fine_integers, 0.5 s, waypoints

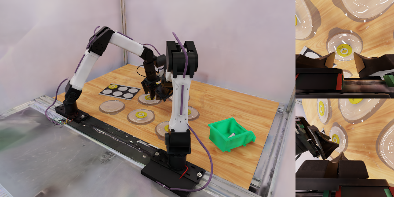R 329 -6 57, 54 51 -67, -9 -75 -65, 0. L 372 79 34, 21 -11 -97, -44 -90 0, 70. Camera -532 -560 621, 71 51 -49, 59 -81 0
32866,-639,5740,-23722,3668,-6533,0,37155,7884,3372,29807,-6964,3628,7004

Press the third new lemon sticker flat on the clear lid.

32866,-639,5740,-23727,3655,-6537,28,37538,7642,5797,29544,-6901,4499,7188
